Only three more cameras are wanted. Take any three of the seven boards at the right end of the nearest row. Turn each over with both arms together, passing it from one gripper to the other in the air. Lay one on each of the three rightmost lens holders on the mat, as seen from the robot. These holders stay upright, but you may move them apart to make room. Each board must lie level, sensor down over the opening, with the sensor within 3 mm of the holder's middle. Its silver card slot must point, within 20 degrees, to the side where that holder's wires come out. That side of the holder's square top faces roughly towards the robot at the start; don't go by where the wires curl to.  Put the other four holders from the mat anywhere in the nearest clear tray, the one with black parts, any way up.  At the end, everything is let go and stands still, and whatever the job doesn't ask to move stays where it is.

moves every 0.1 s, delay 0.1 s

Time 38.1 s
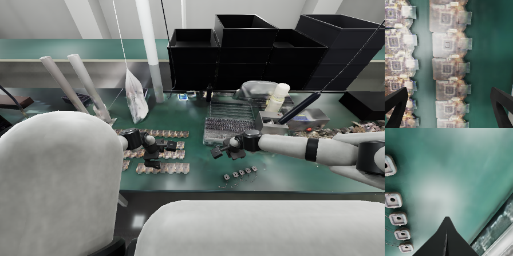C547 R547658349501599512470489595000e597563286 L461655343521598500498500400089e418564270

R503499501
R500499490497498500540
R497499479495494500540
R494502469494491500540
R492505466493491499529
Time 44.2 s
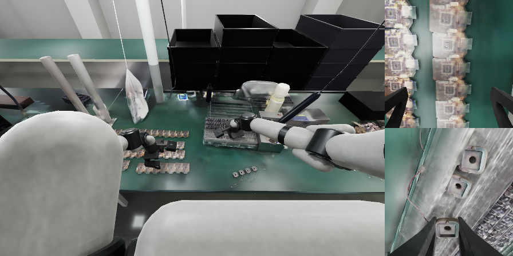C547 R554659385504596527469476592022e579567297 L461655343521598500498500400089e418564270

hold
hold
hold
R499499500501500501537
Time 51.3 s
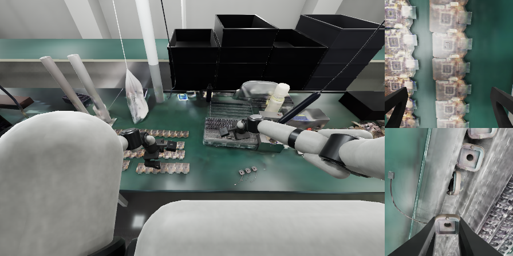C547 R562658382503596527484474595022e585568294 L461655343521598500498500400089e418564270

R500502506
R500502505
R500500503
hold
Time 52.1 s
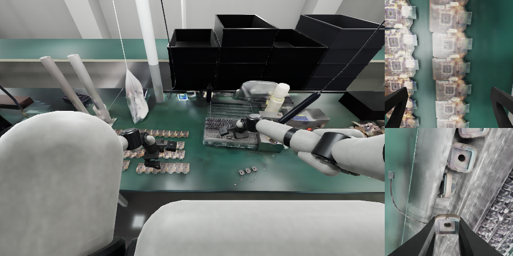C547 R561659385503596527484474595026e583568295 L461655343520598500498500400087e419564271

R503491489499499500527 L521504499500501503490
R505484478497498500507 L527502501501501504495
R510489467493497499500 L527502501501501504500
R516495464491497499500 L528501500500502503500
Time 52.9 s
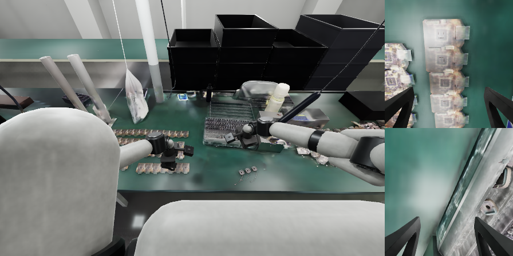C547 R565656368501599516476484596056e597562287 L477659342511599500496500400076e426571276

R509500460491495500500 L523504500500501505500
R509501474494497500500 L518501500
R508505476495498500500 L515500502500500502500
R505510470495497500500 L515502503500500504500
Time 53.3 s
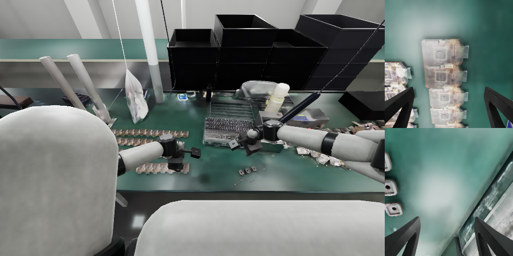C547 R567657357500600508471492595056e602559284 L483661341507600500495500400076e431574279

R504514464494496500500 L521504500500501504500
R504511474496498500500 L518500500
R503511481 L509502502501500502500
R501510484499500501500 L503506503
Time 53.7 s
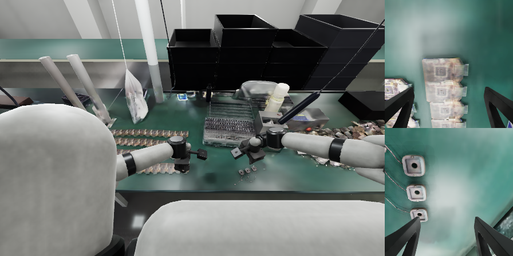C547 R569661348500600503467497595056e604559281 L489663341503600500495500400076e435576281

R501512482 L504508500
R502512483 L506505500
R502508487498500500500 L505506500500501501500
R501506489 L503505500
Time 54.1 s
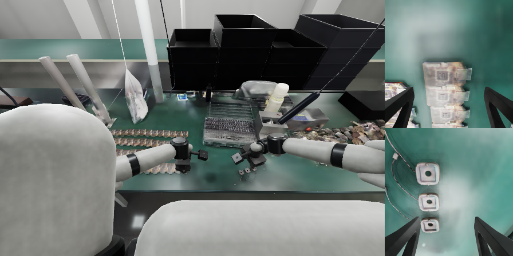C547 R569665343499600502467498594056e605560279 L490665341501600500496500400076e438577282

R502505491 L503504500
R502506490 L503503500
R502506489 L503504500
R502506490499499500500 L503504501
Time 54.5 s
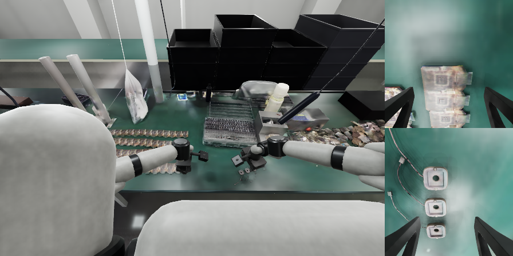C547 R569667341499600502467498595056e605561279 L490667341500600500496500400076e439578282

R501504493 L502502501
R501502495 L502500501
R500500496 L502499501
R501500496 L502499502
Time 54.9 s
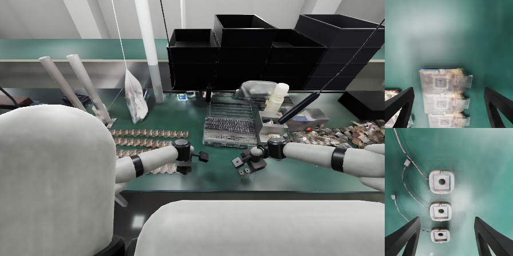C547 R569668340499600501467498594056e605561278 L490668341500600499496499400076e439579282

R501501496 L502499502
R501500496
R500500497
hold
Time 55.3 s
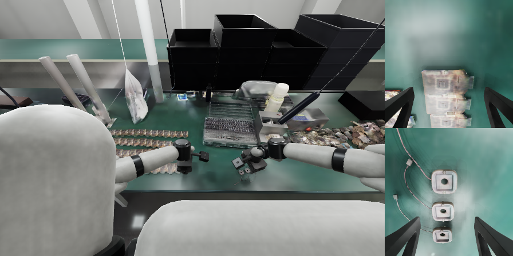C547 R570668339499600501467499594056e605561278 L491668341500600500496500400076e440579283

hold
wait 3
R498507498500497500492 L500500499
R496516495500494500492 L500501500
R497513495499496500485 L499502500
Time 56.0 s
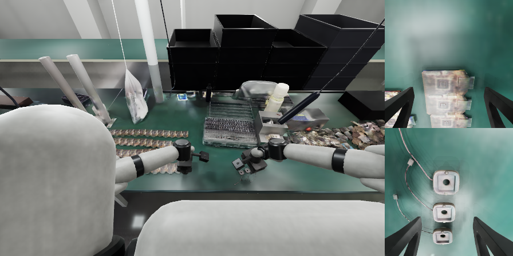C547 R570670339499600502464498593051e605562278 L491668341500600500495500400076e440579283

R496505497499499500485 L499501500
R498498502500500500485 L499501501
R500497503500501500485 L499501501
R501498502500501499485 L499502501
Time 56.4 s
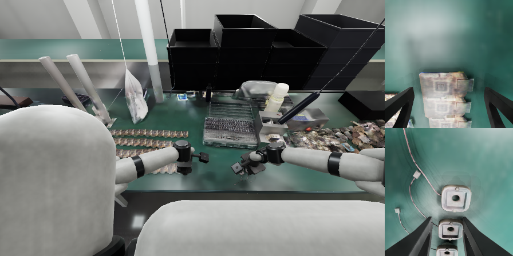C547 R569673337499600500462499592028e604564278 L491669341500600500495500400076e440579282

R501498503500501499485 L499502501
R497487502500500500487 L499502501
R495477500500500500492 L500501502
R481479497501501500492 L500501502500499501500
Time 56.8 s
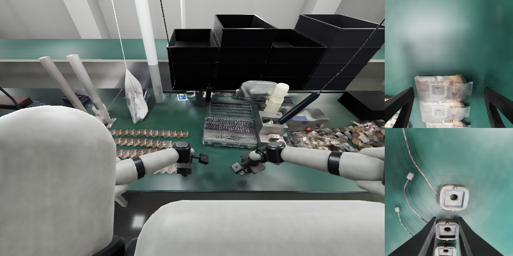C547 R568671337499600500461499592022e604563278 L491671340500600500495500400076e441580282

R474488493500503499492 L500502502
R475495490 L499500502
R470498491 L498501501
R472499493 L498501501
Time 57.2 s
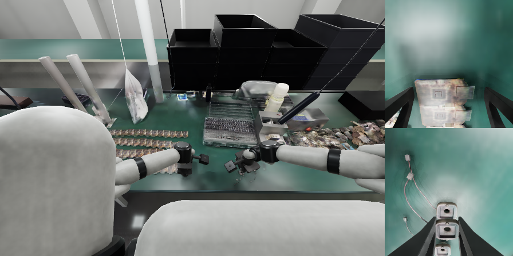C547 R559666335500600501463499593022e604562279 L491672340499600500495500400076e442581282

R470499491499501500490 L499501501
R478499494 L500500501
R487505495 L500499502
R491510495 L499499502
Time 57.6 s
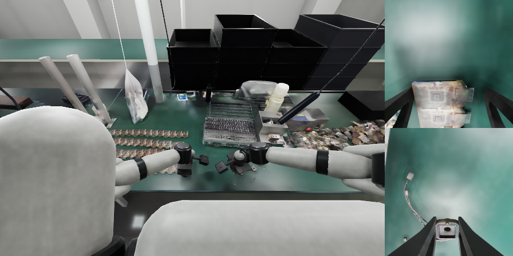C547 R550666334500600501464499593022e601565281 L491673340499600499495499400076e442581282

R491511494 L499499502
R492509494 L499500502
R495507496 L499500502
R496507497 L499501502
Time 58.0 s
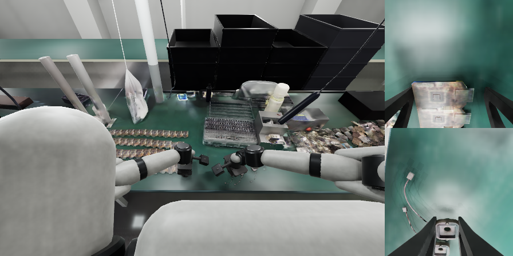C547 R547669332500600500464500593022e599568281 L491673340499600500495499400076e442581282

R496507498 L498501502
R495507498 L498501501
R496506498 L497501501
R498503498 L497501500
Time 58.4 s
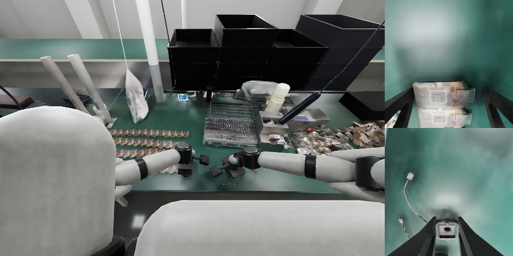C547 R545672332500600500464500593022e597570281 L491673340499600500495500400075e442581282

L497501501
L497501501
L497501501
L497501500
L497501500
L497501500
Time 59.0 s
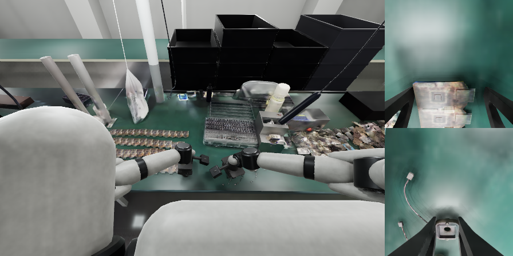C547 R545673332500600500464500593022e597570281 L491673340499600500495500400075e442581282

L497501501
L497501500
L497501500
L497501501
L497501500
L497501500
R499499500500501500540 L497501500500499500492
R500499500500501500540 L497501501500499500492
R499499500500500501538 L497501500500499500485
R499499500500500501518 L497501499500499500485
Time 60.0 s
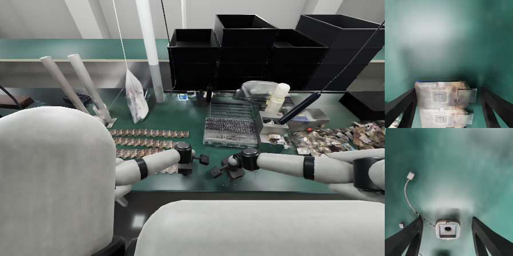C547 R545673331500600500465500594057e597570281 L491673341499600500495500400065e442581282

R499498500500500500507 L498499499500499500485
L499499499500499500485
L499498499500499500485
L500498499500499499492
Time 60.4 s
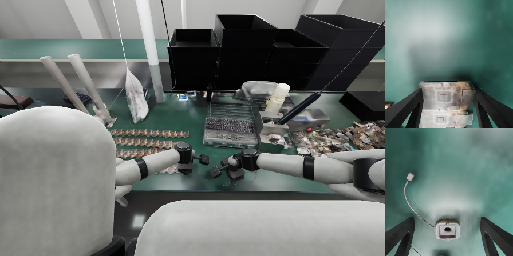C547 R545673331500600500465500594069e597571281 L491673341499600500495500400054e442581282

L500498500500499499492
R500497500 L498496499500499500492
R500495500 L498491499
R501492499 L499484500499500496490
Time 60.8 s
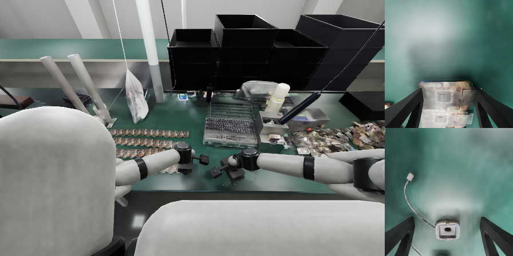C547 R545673331500600500465500594069e597570281 L491673341499600501495501400054e441581282

R501489500 L500479501499499492490
R504492501 L501476502499499488490
R503496500 L502476502500499485490
R502491498497504503500 L505481499500500484490
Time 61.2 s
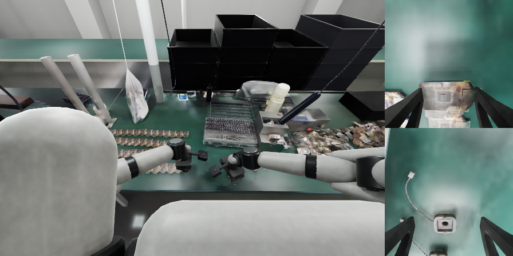C547 R544670332500600501464499593069e598569281 L492666341512599500496500400054e436579280

R501485498494507506500 L505485497499500484490
R502481501492511508500 L507487498499499484490
R501480503491513509500 L508487500499499484490
R498483500490513510500 L511489499499500484490
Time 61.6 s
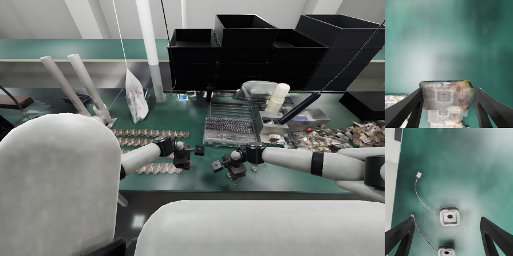C547 R544665331490599493475504597069e600567280 L495661341534594499496501400054e430579274

R498487499489513510500 L511489499499499484490
R497490498489513510500 L511489499499499483490
R496491499490513511500 L510490500499500483490
R497492500489513511500 L510490500500500484490
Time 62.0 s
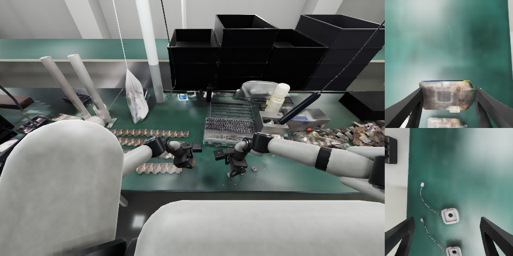C547 R542659332473595483492515598069e602567279 L500657341555584499496501400054e429581270

R498493500489513511500 L508491500499499484490
R497494501489514510500 L510490500499499483490
R495495500489513510500 L509491501499499484490
R496495500489514510500 L512489499499500483490
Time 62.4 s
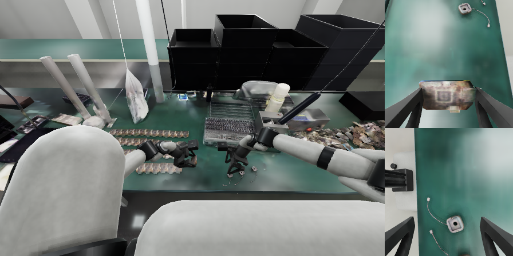C547 R540656333456586477506529595069e603569278 L503654341572570499498501400054e429584267

R495495501489514511500 L514488499498500482490
R494495501489513511500 L512489500498500483490
R495496501489514511500 L512488500499500483490
R494495501489514511500 L513487501500500483490
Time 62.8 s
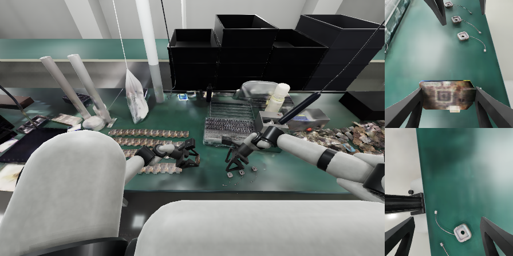C547 R538654335439575475518544588069e602573276 L507651341586551499499500400054e432589265

R495495501488513511500 L512487501499500483490
R494495501488513511500 L512487501499500482490
R494495502489514511500 L512487502500500482490
R494495502489514511500 L512487501500500483490
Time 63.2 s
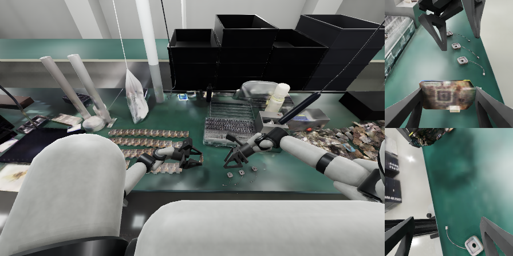C547 R536652336424561478526560576069e601577275 L512648341595530499499500400054e438594264

R495496502489514510500 L512486501499500483490
R494495502489514510500 L511486502500500482490
R494495503490514511500 L511486503500500482490
R495496503489514511500 L508490502500500489490
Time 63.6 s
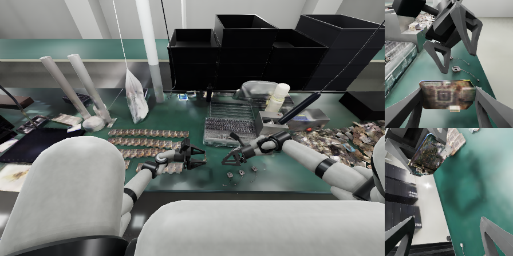C547 R534649338412545487529574561069e600581272 L516645341600507499499499400054e446599265

R496497502489514510500 L504492502500500496490
R495496503489513510500 L499493503
R495495503489513510500 L498494503
R494495504489514511500 L499493503
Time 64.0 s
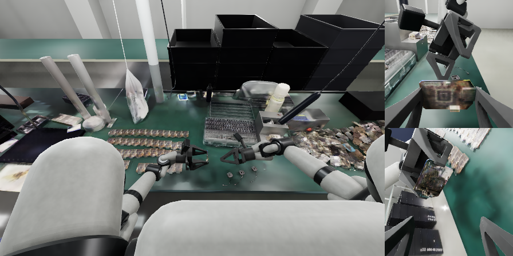C547 R532647339405530498527586544069e598585269 L518644340600501499499498400054e449600266

R494496503489514511500 L499493503
R493496502489513511500 L499495503
R493496502489513511500 L499496502
R491496502489514511500 L499497501
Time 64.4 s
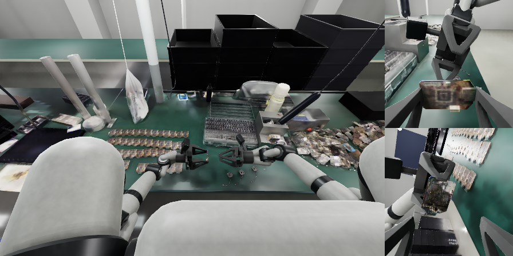C547 R530645342402516514519594527069e596591264 L517643341600501500500498400054e449600266

R490496502489514511500 L500497500
R485495501489513511500
R483494502490513511500
R481495501493509508500
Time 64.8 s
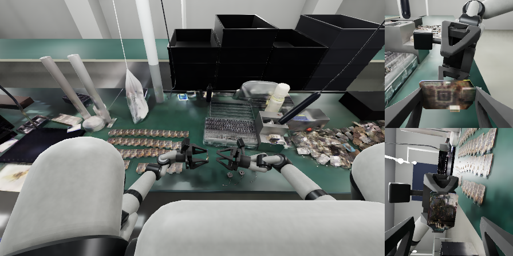C547 R526644343405506532509599509069e591597258 L517643341600500499499499400054e449600266

R481498498496504505500
R485497501498503503500
R487496501498502502500
R489497501499502502500 Le498496504
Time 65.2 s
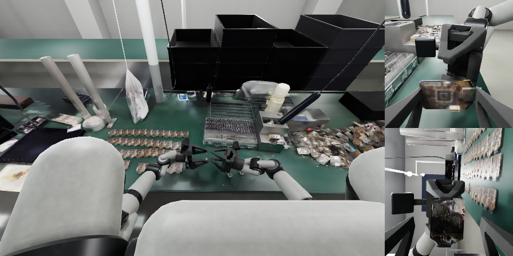C547 R520643343407502538503600503069e586602255 L517643341600500499499499400054e449600266

R492498501499502502500 Le498496504
R493497502499503501500
R492497502 L500502500
R491497501500502502500 L500502499
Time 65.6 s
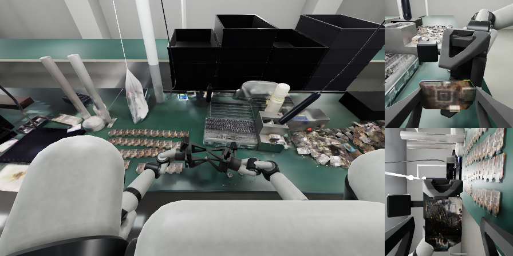C547 R517643344408501540502600501069e583603253 L517642342600501499499500400054e448599266

R494498501
R496499500
hold
hold
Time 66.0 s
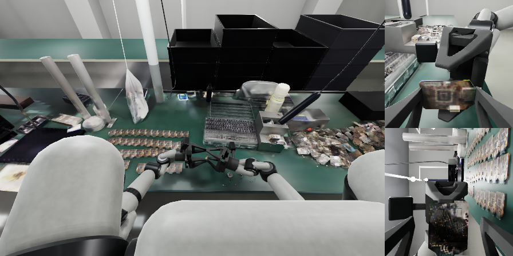C547 R515643344409500541500600501069e582604253 L517642342600501500500499400054e448599266

R499498501
R499498500
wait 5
R501500499499500500495
R503500498499500500495
R503500498500500500490
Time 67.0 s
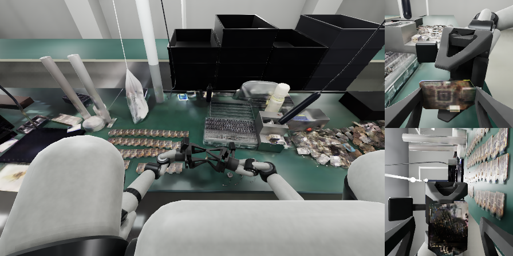C547 R515643344409500542500600501066e582604253 L517642342600501500500499400054e448599266

R502499498500500500490
R502499499500500500490
R502499500500500500490
R502500500500500500490
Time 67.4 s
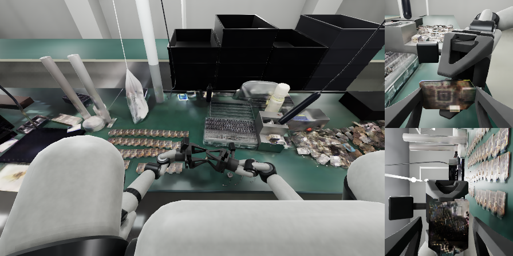C547 R515643343409500542500600501051e582604252 L517642342600501500500499400054e448599266

R502500500500500500490
R502499500500500500490
R501498500500500500490
R500499500500500500490
